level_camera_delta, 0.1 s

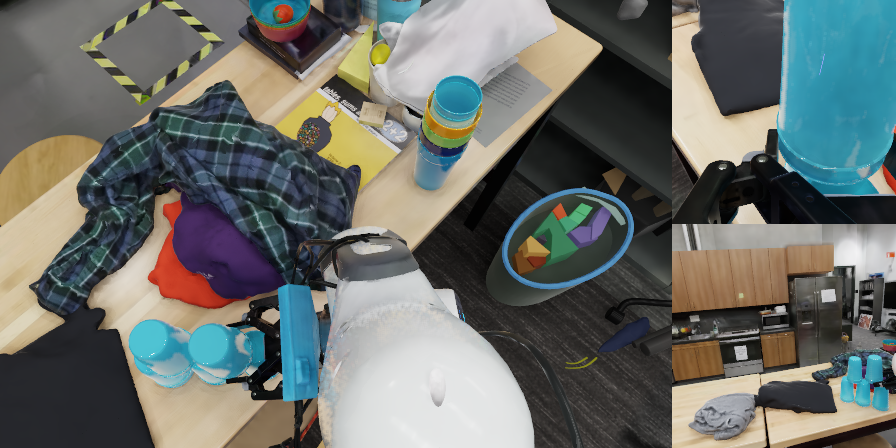R -152 769 122, -90 44 -6, -8 -4 100, 73. Camera 909, 0 92 39, 100 0 0

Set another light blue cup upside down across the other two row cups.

R491508509494502501460
